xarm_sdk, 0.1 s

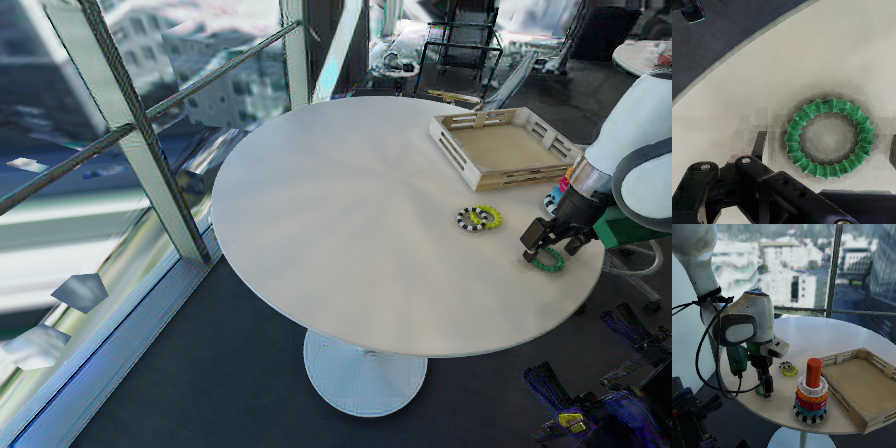R 426 -41 10, -1 0 -100, 31 95 0, 87. Camera 284 514 502, 61 -34 -72, -49 -87 1
arm.set_servo_cartesian([426.3, -41.4, 10.4, -179.9, -0.6, 162.2])
arm.set_gripper_position(844)

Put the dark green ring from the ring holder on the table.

arm.set_servo_cartesian([427.9, -41.4, 47.5, -180.0, -0.2, 162.6])
arm.set_gripper_position(849)
